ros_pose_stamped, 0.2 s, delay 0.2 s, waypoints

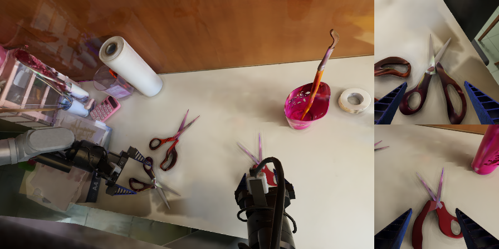R 218 -171 45, 76 19 -62, 24 -97 0, 79. L 165 216 45, -26 -63 -73, -93 37 0, 103. Camera 155 -209 703, 28 38 -88, 12 -93 -36
right_pose: {position: {x: 0.2175, y: -0.1709, z: 0.0452}, orientation: {x: -0.892, y: -0.109, z: -0.435, w: 0.052}}
right_gripper: {position: 0.0787}
left_pose: {position: {x: 0.1653, y: 0.2165, z: 0.0453}, orientation: {x: 0.520, y: -0.771, z: 0.205, w: 0.305}}
left_gripper: {position: 0.1034}

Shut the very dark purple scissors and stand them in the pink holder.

right_pose: {position: {x: 0.2182, y: -0.1712, z: 0.0452}, orientation: {x: -0.892, y: -0.109, z: -0.435, w: 0.052}}
right_gripper: {position: 0.0775}
left_pose: {position: {x: 0.1651, y: 0.2149, z: 0.0362}, orientation: {x: 0.520, y: -0.771, z: 0.206, w: 0.305}}
